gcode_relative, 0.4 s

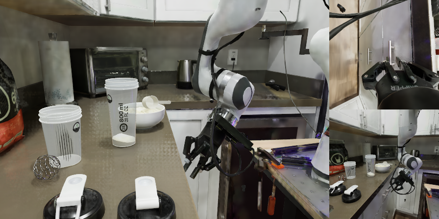R 412 -76 -94, 60 40 -70, 76 0 65, 31. Camera 525 563 270, -6 -97 -25, -100 6 0

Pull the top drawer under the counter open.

G91 G1 X12.1 Y8.9 Z-15.3 A0.2 B0.1 C0.5 S17.8
